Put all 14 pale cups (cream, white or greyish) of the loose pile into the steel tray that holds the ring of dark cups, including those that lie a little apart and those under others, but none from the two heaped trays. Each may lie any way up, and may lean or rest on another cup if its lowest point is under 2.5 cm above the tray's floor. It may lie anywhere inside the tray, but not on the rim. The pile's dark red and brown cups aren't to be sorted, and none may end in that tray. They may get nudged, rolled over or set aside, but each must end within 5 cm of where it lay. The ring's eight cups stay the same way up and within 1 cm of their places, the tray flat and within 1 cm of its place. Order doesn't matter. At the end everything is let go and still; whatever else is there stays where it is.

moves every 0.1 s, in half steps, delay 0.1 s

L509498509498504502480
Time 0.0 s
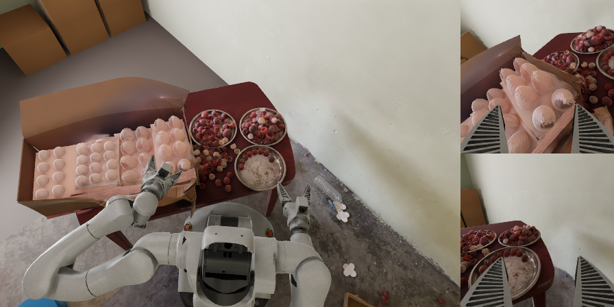C560 R574786375509535593600500490119e538746215 L438765387504560580586539466119e372713271

L517496517496510504480
L520494521494512504493
L523498518494514502500e497456536
L525498518494514502500e499456534
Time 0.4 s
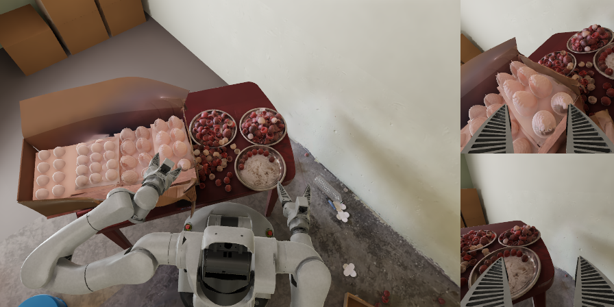C560 R574786375509535593600500490119e538746215 L441764391507562578582541460098e371709276

L525510512490512503500
L517504509494508502500
L519502509494508502480
L523502512494512504480
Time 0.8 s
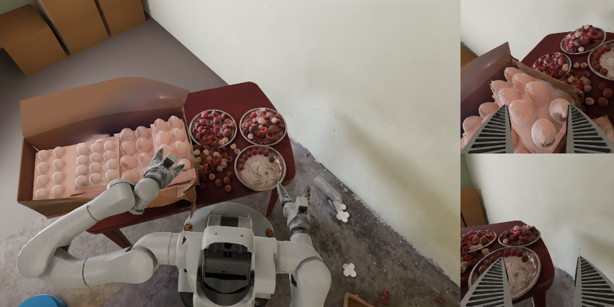C560 R574786375509535593600500490119e538746215 L444763395511564576579541454092e371703283

L525500516494514504493
L522496520494512504500
L522496520494512504500
L522494520494514504500
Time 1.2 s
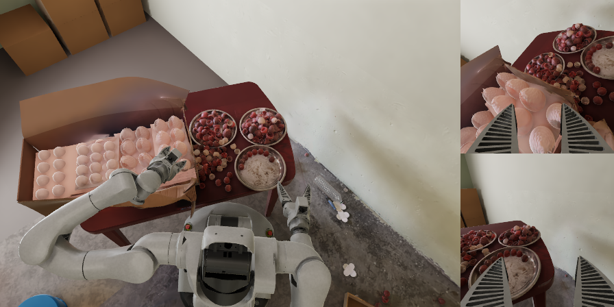C560 R574786375509535593600500490119e538746215 L449763399516568571573541445078e372699290

L513496513496508502500
L513496513498508502481
L519498517496510504481
L519500519494512504492
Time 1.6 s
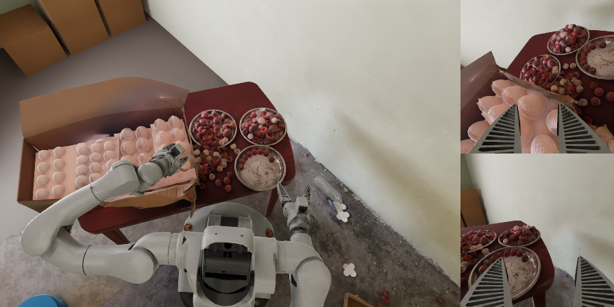C560 R574786375509535593600500490119e538746215 L452763402519570569569541440062e373697295

L520496521498514500500
L513486517498506504500
L513490515494504506500e504526548
L519466533499508508500e505516568
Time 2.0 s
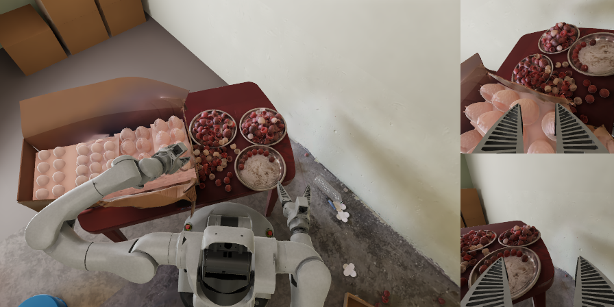C560 R574786375509535593600500490119e538746215 L455767402524574563564538433057e373699299

L513452541505506508500e508500576
L520448547503510510481e508488584
L524448552503514510481e508494600
L528446556503516510493e510486602
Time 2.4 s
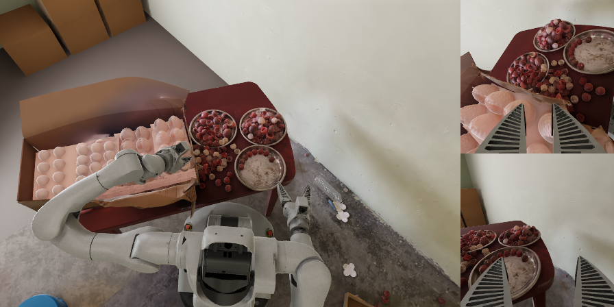C560 R574786375509535593600500490119e538746215 L457769404524576560561536430041e374701306

L536444557501520510500e512472599
L540442557501522510500e515456595
L544442557501526510500e519446589
L536444545503520510500e515448565
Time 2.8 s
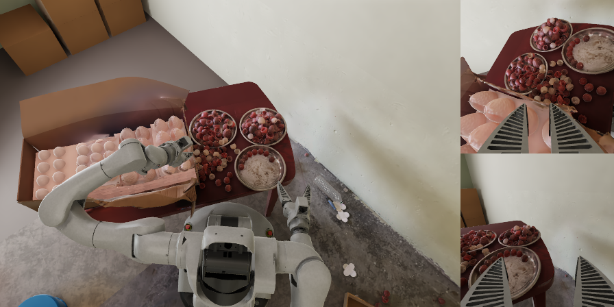C560 R574786375509535593600500490119e538746215 L459769408525578557556536425037e375701316

L531448544503520508500e516448557
L529450544503518508500e518454549
L527454540502514504500
L525466532502512502500
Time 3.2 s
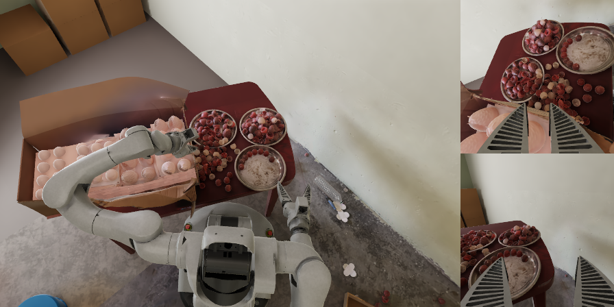C560 R574786375509535593600500490119e538746215 L465765415528581552545536419037e378694327

L521488518498512502500
L519498513494510504500
L517500511494508502500
L515486517500508502500
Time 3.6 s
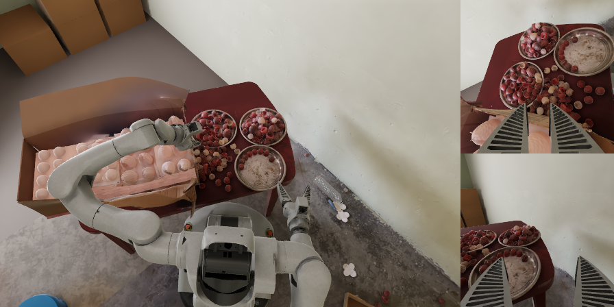C560 R574786375509535593600500490119e538746215 L468763419529583548539536415037e381692333

L517496511498508502500
L517498509496508500500
L515498509496506500500e511478511
L513498507498506502500e511474509
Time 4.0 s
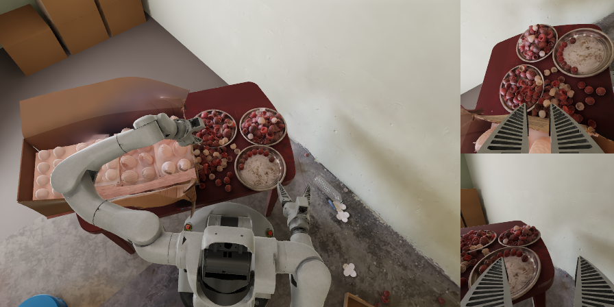C560 R574786375509535593600500490119e538746215 L470764422530584545534534412037e383690336

L513482511
L511488509500504500500
L510498505498506500500
L510500505
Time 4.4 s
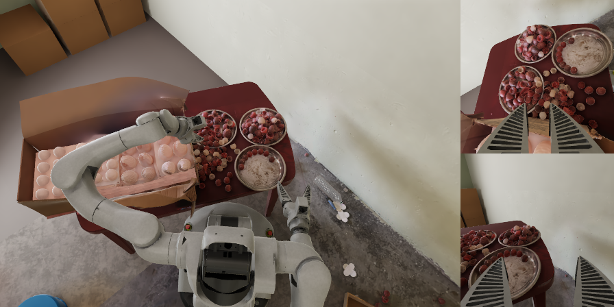C560 R574786375509535593600500490119e538746215 L472762424531585543531534411037e384686338

L508500503498504500500e508478505
L506500502e508476505
L511480507500504500500
L510494501
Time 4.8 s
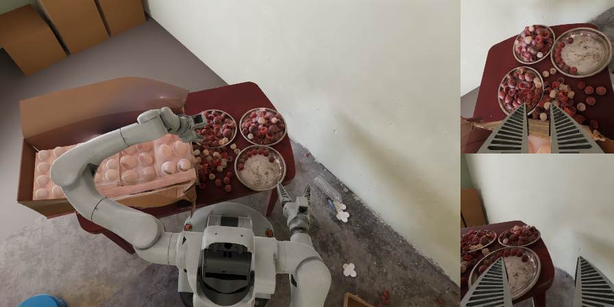C560 R574786375509535593600500490119e538746215 L473763425531585542529534410037e385684338

L508498503
L506502502498504500500
L506502504e506482502
L506498504e508478501
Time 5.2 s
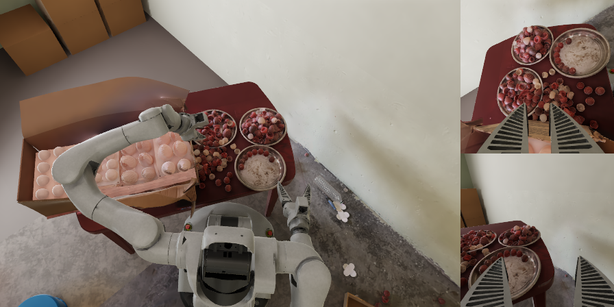C560 R574786375509535593600500490119e538746215 L474763425531586540527532409037e386683340

L509484511502504500500
L507492510
L506498504
L504500500
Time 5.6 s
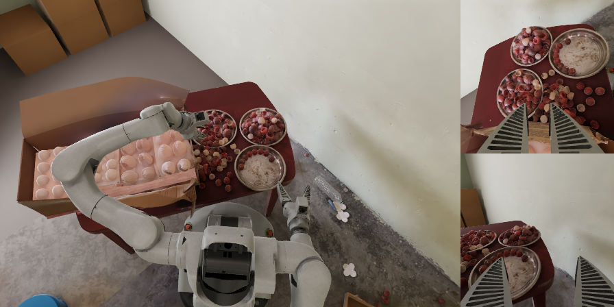C560 R574786375509535593600500490119e538746215 L475762426532586540526533409037e388680340

Le506486502
Le504486500
L505488508
L502496506
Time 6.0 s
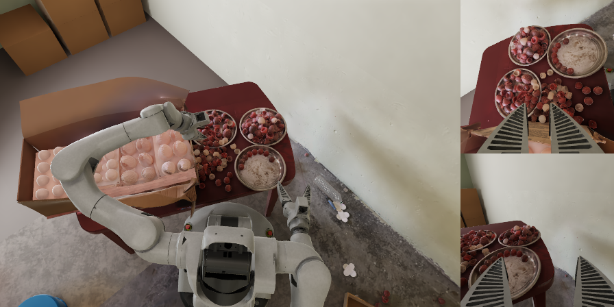C560 R574786375509535593600500490119e538746215 L476762426532586539525532409037e388679340

hold
hold
hold
hold
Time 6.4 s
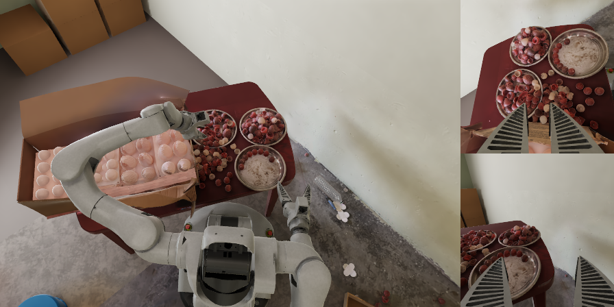C560 R574786375509535593600500490119e538746215 L475763426532586539525532409037e388679340

hold
hold
L502502502e504498504
L505512508496496498500e509498511
L509524515492490497500e518500523
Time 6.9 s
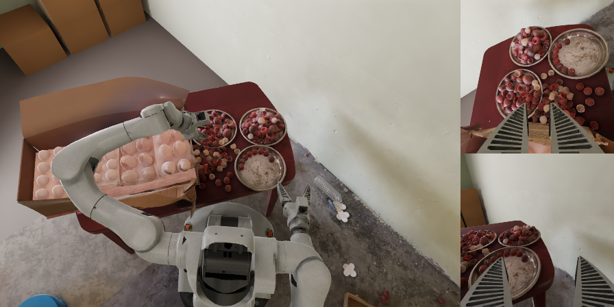C560 R574786375509535593600500490119e538746215 L476763427532586539526532409037e389678341

L512540521488486495500e525504534
L512560521483480493500e531508540
L512570525483476493500e538512545
L512576529482472495500e546516551
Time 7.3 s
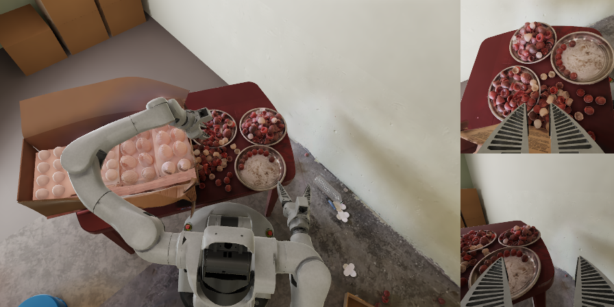C560 R574786375509535593600500490119e538746215 L478772431532588535538522410037e394679348

L510584527480470498500e552520554
L502594522480466500500e556524554
L497598516478464504500e560526552
L495596512480464506500e564530549
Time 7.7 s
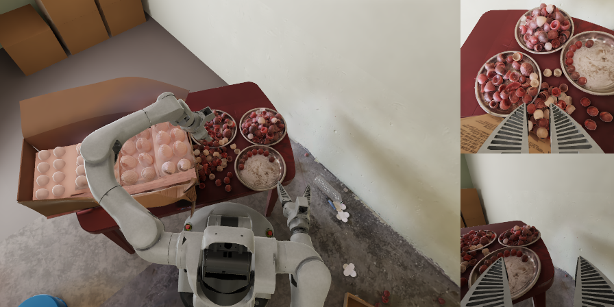C560 R574786375509535593600500490119e538746215 L479788437526592529559509420037e404683358

L490596503481466507500e563532543
L488588499483468509500e561534537
L488578495483470509500e561534533
L487572489485472511500e556532528
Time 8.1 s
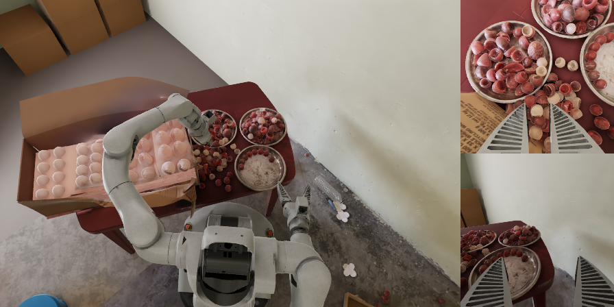C560 R574786375509535593600500490119e538746215 L477806438515596522578503437037e417689366

L487560487487476511500e550530522
L491548487489482509500e539526517
L491536487492488507500e529520512
L495524488494494504500e517512507
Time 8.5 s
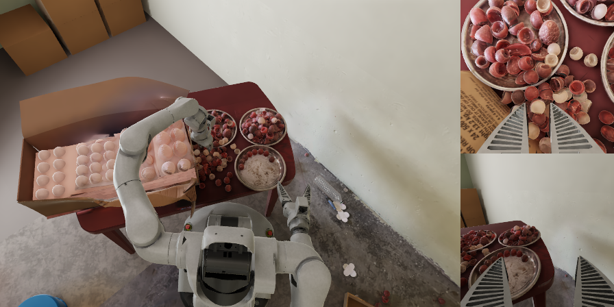C560 R574786375509535593600500490119e538746215 L475816436505599515587503450037e426694370

L500510496e508506503
L502504494
L500502494
L500504496
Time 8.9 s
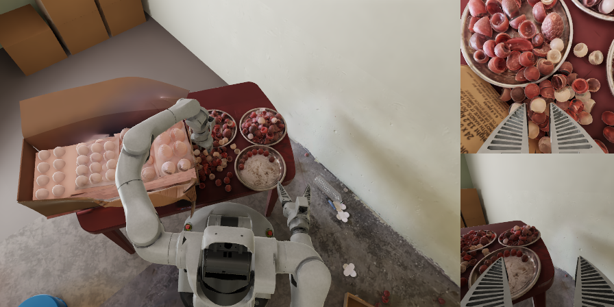C560 R574786375509535593600500490119e538746215 L474818436504599514588504452037e428695371

L500504496
hold
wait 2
L502510500
L502520498
